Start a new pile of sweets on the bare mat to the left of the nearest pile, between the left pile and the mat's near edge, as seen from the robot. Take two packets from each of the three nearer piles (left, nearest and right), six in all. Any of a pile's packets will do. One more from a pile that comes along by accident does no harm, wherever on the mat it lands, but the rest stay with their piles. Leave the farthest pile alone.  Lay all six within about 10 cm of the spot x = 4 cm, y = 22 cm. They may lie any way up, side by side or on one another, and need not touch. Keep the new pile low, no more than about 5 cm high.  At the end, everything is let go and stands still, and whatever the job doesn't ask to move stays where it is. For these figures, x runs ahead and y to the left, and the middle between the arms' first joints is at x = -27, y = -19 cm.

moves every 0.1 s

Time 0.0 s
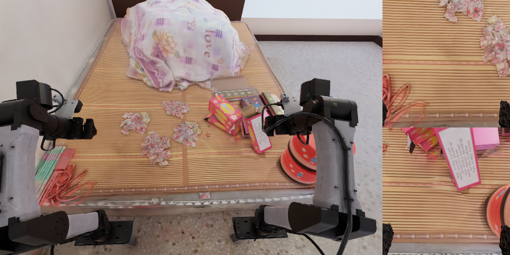C552 R582625351499588547600500504094 L405623344501588547600498503094

L508508505500506501460
L516516510499512501460
L524524515499519502464
L528525520501523502484
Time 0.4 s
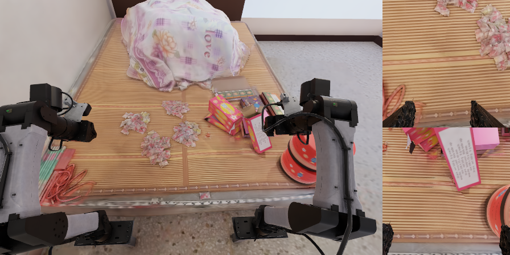C552 R582625351499588547600500504094 L409629345505590543600499493044

L522517518503519502492
L524518521504520501500
L527519523504522501500
L525517520503520500500
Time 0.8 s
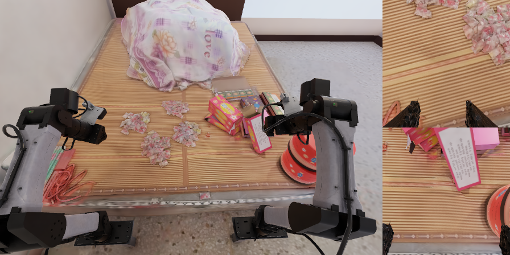C552 R582625351499588547600500504094 L416637349510591541596501474040

L527519521502521500500
L529521522503522500500
L526518518503520499500
L528521519502521499500
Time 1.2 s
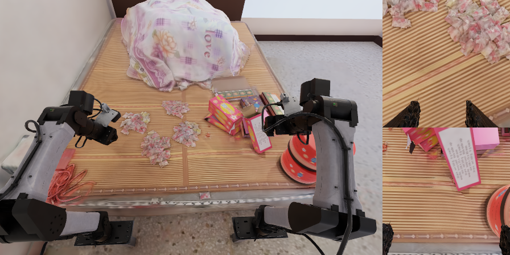C552 R582625351499588547600500504094 L423644354516591538590503456040

L529521521503523499500
L526518518503520499500
L529522518502522499500
L531522519503523499500
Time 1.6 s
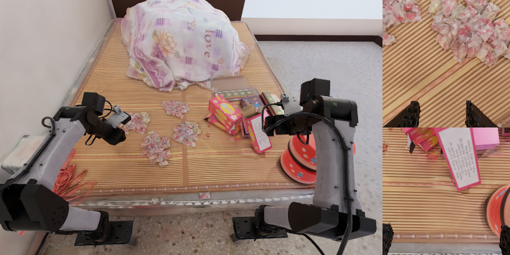C552 R582625351499588547600500504094 L429651358521592535580504440040

L528518516503520499500
L529522516502521499500
L530523517502523499500
L527519515502520498500
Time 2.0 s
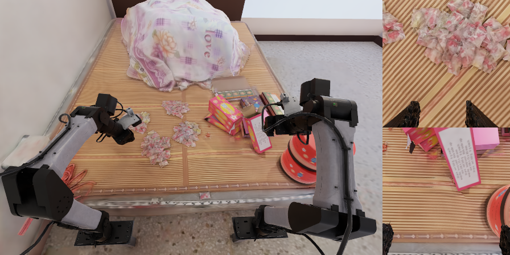C552 R582625351499588547600500504094 L436658363525592530567506426040

L530522516502522498500
L531522517503523498500
L528518514503520498500
L530520515502522498500
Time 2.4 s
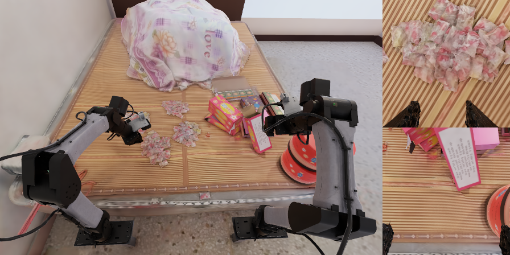C552 R582625351499588547600500504094 L443666366529593524552506415040

L531519518503523498500
L528515516503520498500
L529514518504520497500
L528509517505520497500
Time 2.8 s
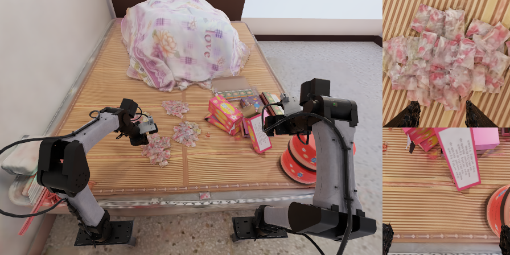C552 R582625351499588547600500504094 L449674370531593518535506407040

L528508519505519496500
L524506514504516496500
L520505511503514496500
L518503510502512496500
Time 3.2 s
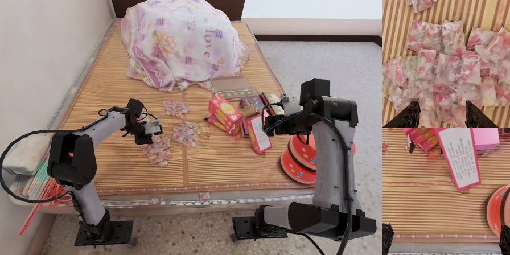C552 R582625351499588547600500504094 L453678373533593516522509403040

L519502510502511496500
L518503509501510496500
L517502506501509496500
L516502507501508496500
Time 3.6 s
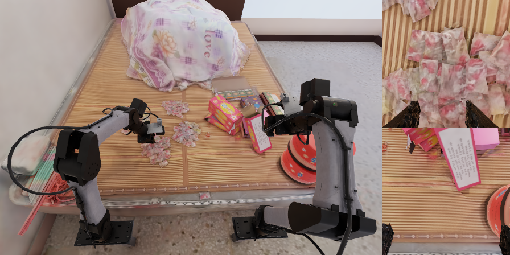C552 R582625351499588547600500504094 L456680375533593515515510402040

L515502506501508496500
L515502507501508496500
L513501505500507496500
L512499504500505496500
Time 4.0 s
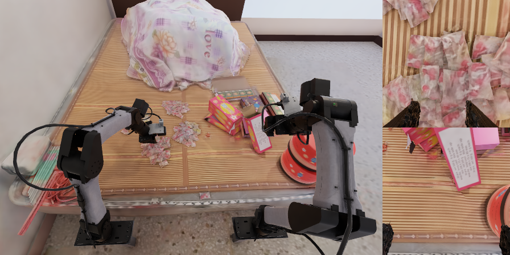C552 R582625351499588547600500504094 L457682376534593514511510401040

L511497503500504496500
L510497502500503496500
L510497502500503496500
L510497502500503495500
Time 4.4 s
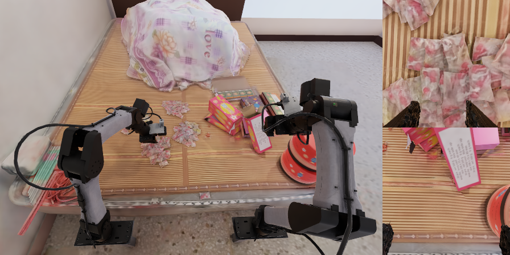C552 R582625351499588547600500504094 L458682376535593514510511401040

L508497502500503496500
L506499501499502497500
L503500500
hold
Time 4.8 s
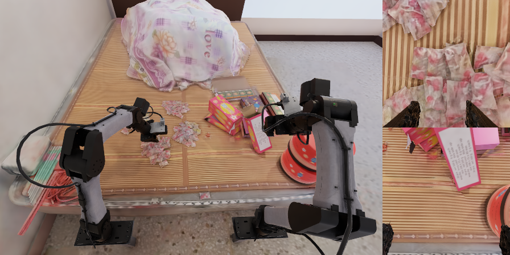C552 R582625351499588547600500504094 L460681377538592513508511401040

L500500497
L499501498
L498501498
L499501498
L499501498
L499501498
hold
L498506498497500502500
L498512497494500502500
L497518496492500503500
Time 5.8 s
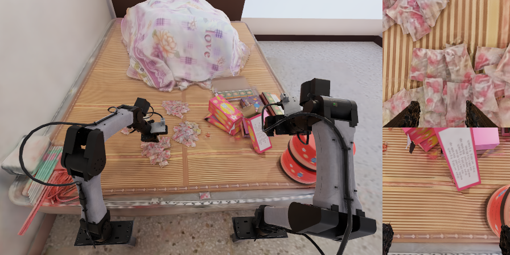C552 R582625351499588547600500504094 L460683378538592511508509401040

L497522494491500503500
L496519492492500503500
L496515493494500503500
L497508495496500502500
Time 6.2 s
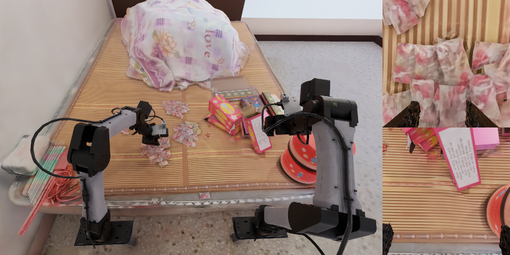C552 R582625351499588547600500504094 L460689376536593505508503400040

L497504496497500502500
L497502496
L497502496
L497502496
